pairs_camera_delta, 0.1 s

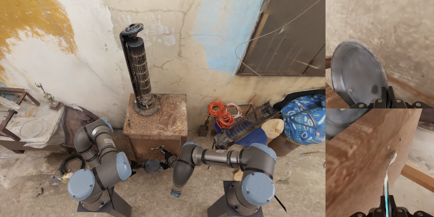R -13 340 1664, -50 -39 77, -60 -49 -63, 8. L -166 497 1658, 65 32 69, -74 48 47, 7. Camera 1149, -3 -56 -83

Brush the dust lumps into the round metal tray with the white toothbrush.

R: position x=+2 y=+7 z=+2 rotation rx=-0.1 ry=+0.1 rz=-0.1 grip=-8 | L: position x=+0 y=+0 z=+0 grip=-7
